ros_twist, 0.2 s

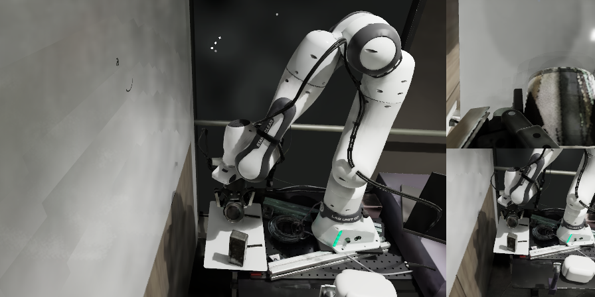R 353 -32 103, 3 10 -99, -99 -12 -4, 59. Camera 362 741 893, 3 -83 -56, -100 -3 0

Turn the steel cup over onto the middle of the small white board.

twist: {linear: {x: -0.009, y: 0.043, z: -0.012}, angular: {x: 0.90, y: 0.12, z: -0.07}}
gripper: {position: 0.030}
